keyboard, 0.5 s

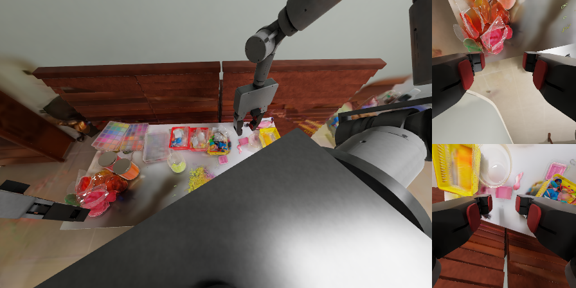R 168 631 488, 0 100 0, -92 0 -39, 73. L -509 519 56, -1 100 -1, 97 1 -23, 106. Base. Head -32 58. Camera 735, 0 85 53, 100 0 0

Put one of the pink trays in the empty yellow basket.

R> d5 f48 s3 q35 x36
